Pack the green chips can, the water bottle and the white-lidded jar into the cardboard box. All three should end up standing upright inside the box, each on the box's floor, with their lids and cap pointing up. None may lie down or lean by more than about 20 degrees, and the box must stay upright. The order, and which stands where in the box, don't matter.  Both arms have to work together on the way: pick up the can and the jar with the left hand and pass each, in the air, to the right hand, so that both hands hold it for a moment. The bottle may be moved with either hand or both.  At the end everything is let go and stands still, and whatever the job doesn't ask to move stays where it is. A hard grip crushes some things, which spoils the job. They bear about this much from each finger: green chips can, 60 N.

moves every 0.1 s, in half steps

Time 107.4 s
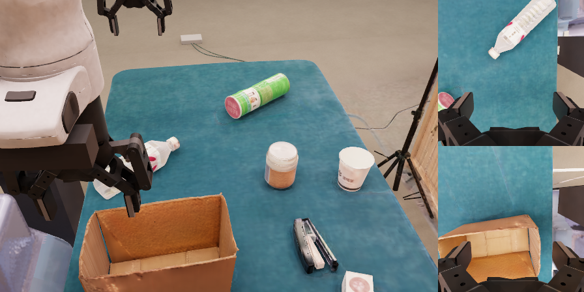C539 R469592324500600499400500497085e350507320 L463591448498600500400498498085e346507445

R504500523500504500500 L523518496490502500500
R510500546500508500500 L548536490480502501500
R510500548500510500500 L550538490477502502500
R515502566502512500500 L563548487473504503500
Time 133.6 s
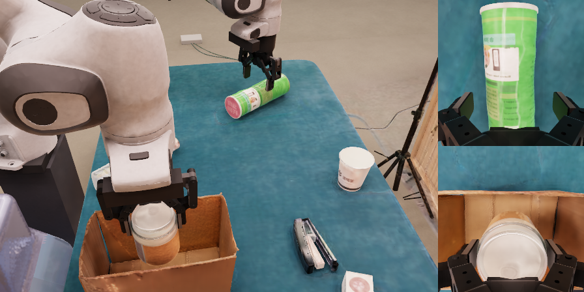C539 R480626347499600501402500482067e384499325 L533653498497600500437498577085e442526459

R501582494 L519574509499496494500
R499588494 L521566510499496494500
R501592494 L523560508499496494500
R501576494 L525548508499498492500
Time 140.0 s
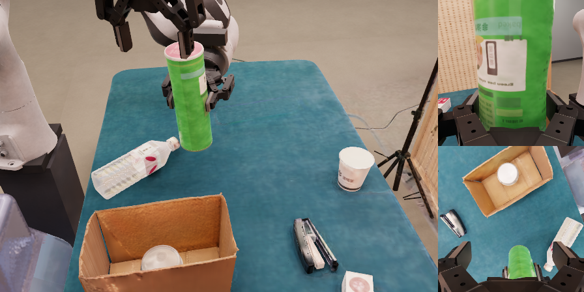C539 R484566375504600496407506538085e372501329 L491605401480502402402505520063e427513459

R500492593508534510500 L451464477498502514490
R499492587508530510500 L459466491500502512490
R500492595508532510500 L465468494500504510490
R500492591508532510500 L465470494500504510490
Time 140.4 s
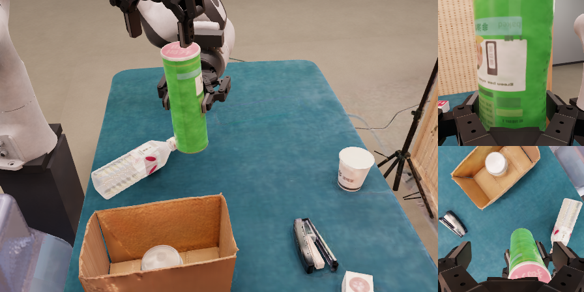C539 R485567385504600496416506553085e376500331 L489605399480500402402504520063e426512458

R501490587508532510500 L465470494500504510490
R501490567508520510500 L468474497503502509490
R502490557508518510500 L478480498
R501492551507516509500 L488486500
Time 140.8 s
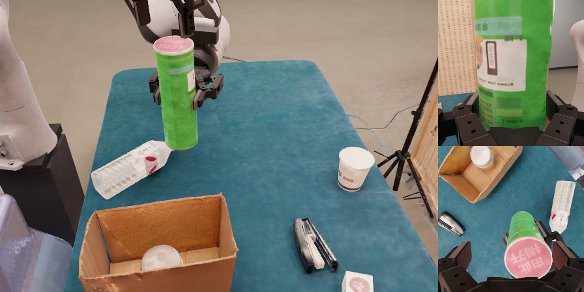C539 R486566394503600497424504564085e381500332 L485602399479500402402500521063e423510457

R500492549507514509500 L496492499
R498492546505512509500
R497492542505510507500 L504504499
R496492536503508507500 L504506499
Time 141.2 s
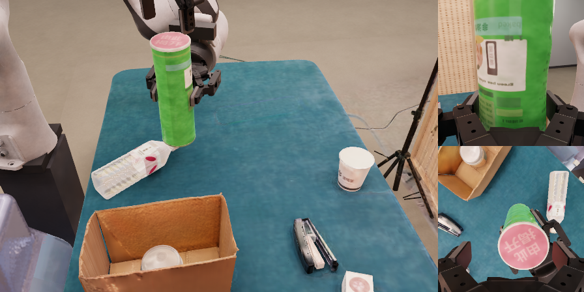C539 R486567398503600499429503570085e384500333 L485600399479501402402500521063e421509456

R496492534503508507500 L504506501
R499492532503506507500 L506506501
R499492530501506506500 L506506501
R500492524501502506500 L504506501
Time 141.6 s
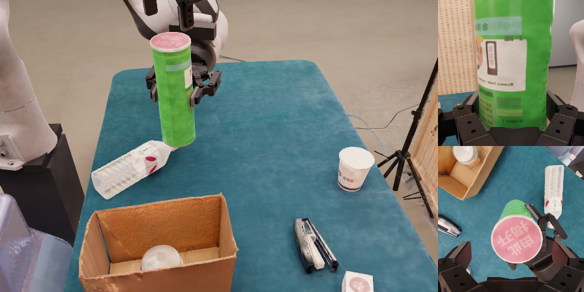C539 R486566401503600499433502574085e386500333 L485600399479501402402499521063e421509456

R499492518501500506500 L504506501
R498492514501498506500 L506504501
R496492511501498506500 L506502501
R494492509501496506500 L506502501
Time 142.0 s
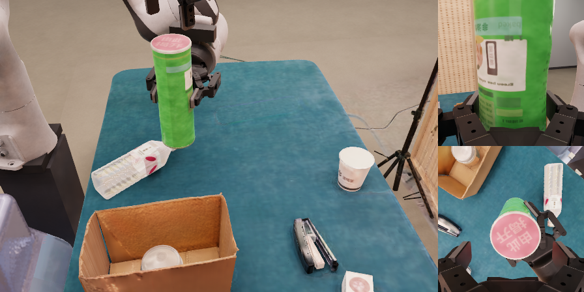C539 R487566402502600499433502574085e387500333 L485601399479500402402499521063e422510456

R494492511501496506500 L506500501
R494494509501496506500 L504500501
R497496508
R497498506
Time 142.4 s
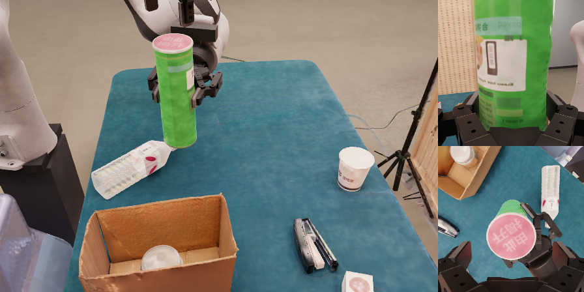C539 R486565403500600499433501574085e388500333 L485601399479500402402499521063e422510457

R497500504
hold
hold
hold
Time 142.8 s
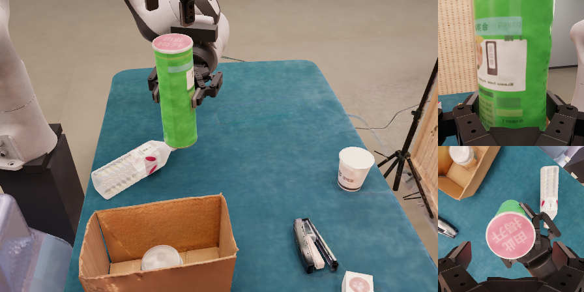C539 R486565403500600499432500574085e389500333 L485601399479500402402500521063e422510457

hold
hold
hold
hold
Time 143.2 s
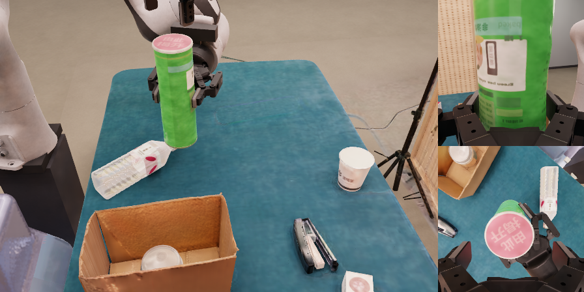C539 R486565404500600499432500573085e389500333 L485601399479500402402500521063e422510457

hold
R501528496
R503550496
R503554496
R506562499
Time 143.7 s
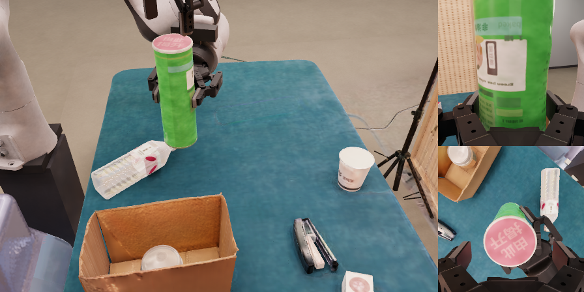C539 R486570403498600499432500573085e389500333 L485601399479500402402500521063e422510457

R506560503
R506556503
R506550503
R506538503
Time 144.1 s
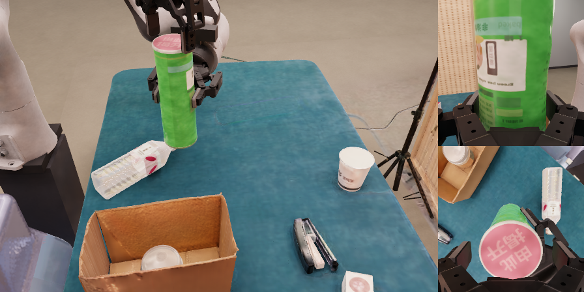C539 R486577403498600499432499573085e390500333 L485601399479500402402500521063e422510457

R506532503
R505528505
R505528505
R505530505
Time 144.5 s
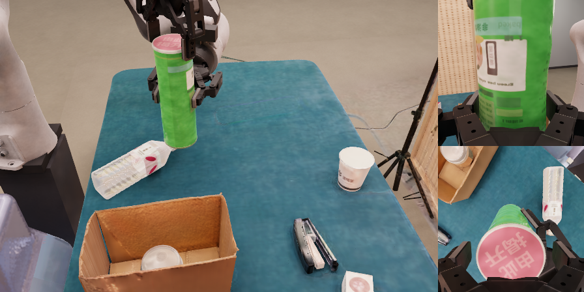C539 R486580403498600499432499573085e390500333 L485601399479500402402500521063e422510457

R506532503
R506528503
R506522503
R505516505
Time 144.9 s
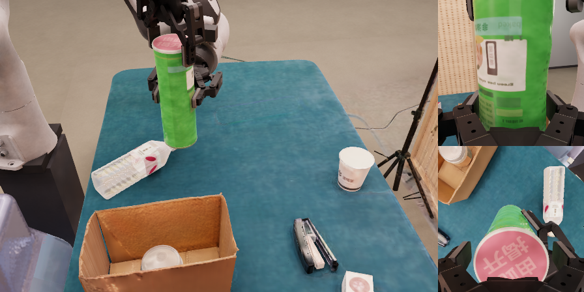C539 R486582403498600499432499573085e391500333 L485601399479500402402500521063e422510457

R507512505
R507512505
R506510503501502496460
R502508500501502496460
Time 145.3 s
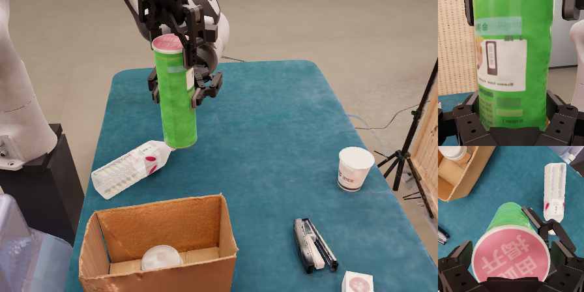C539 R486583403499600500432499573077e391500334 L485601399479500402402500521063e422510457

R502504500500502498460
R500500498498502498460
R498498498498502500460
R500498498498502500460
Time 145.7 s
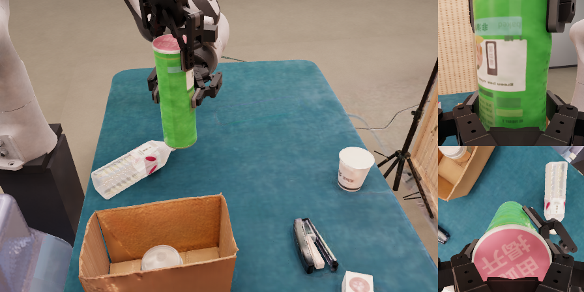C539 R487584403500600500432500573063e391500334 L485601399479500402402500521063e422510457

R500498498498502500460
hold
hold
hold
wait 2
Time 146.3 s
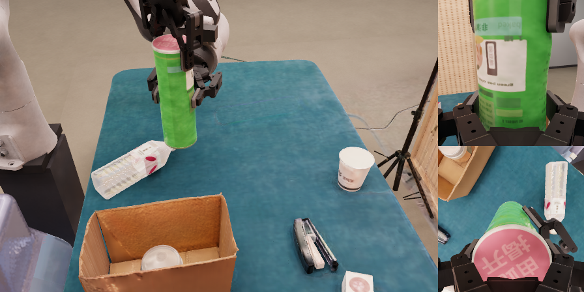C539 R487584403500600500432500573063e391500334 L485601399479500402402500521063e422510457

hold
hold
hold
hold
hold
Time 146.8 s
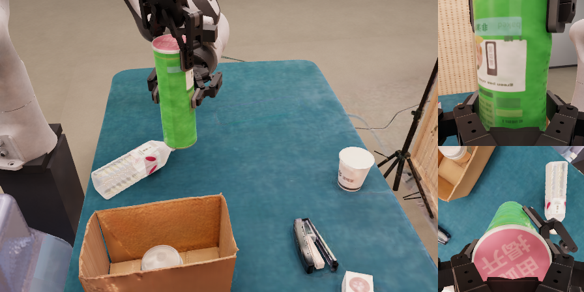C539 R487584403500600500432500574063e391500334 L485601399479500402402500521063e422510457

L500498502500500500522
L500498502500500500522
L507498532500500500522
L514498561500500500516
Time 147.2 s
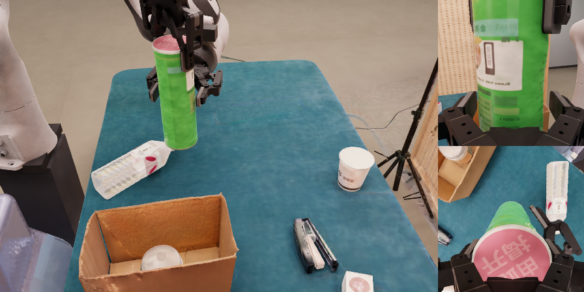C539 R487584403500600499433501574063e391500334 L485601400479500402402500521081e422510457

L515500567500502500507
R498498502 L520506583503498507477
R498496500 L524512587506496513477
R501496496 L524518585507496517480
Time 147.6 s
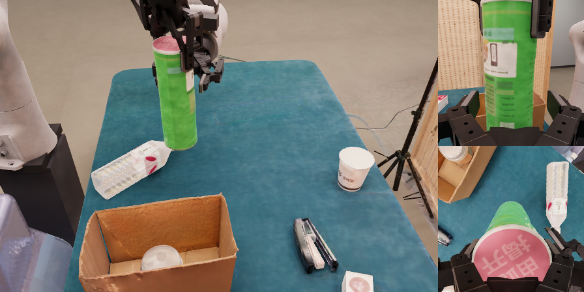C539 R487584403500600499433501574063e391500334 L487600412482502402402497518068e421510460

R501496494 L518524570512490526489
R502496490 L515530553516486535500
R503496484 L510534536521482542500
R503496480 L505540527525480545500
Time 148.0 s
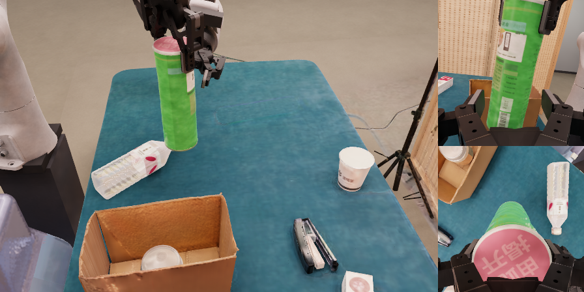C539 R487584402500600499434501575063e391500334 L489603421489505401403479510062e421510463

R502496476 L500542522529476546500
R503496472 L499538520529474544500
R501496468 L497532520531472544500
R502498464 L499528520531472544500
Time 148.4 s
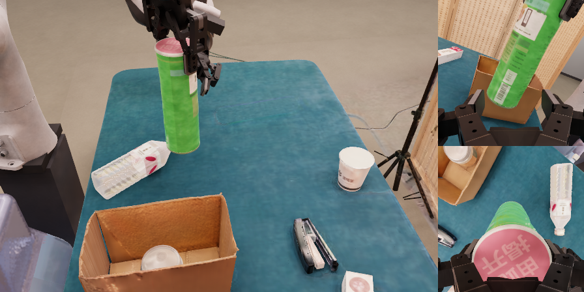C539 R489583399500600498434501575063e390500333 L489609424497516401410457496062e418508461

R501500462 L499528518531472544500
R499502459 L499528518531472544500
R498502455 L499530518531470544500
R498500455504496501490 L497530518531472544500
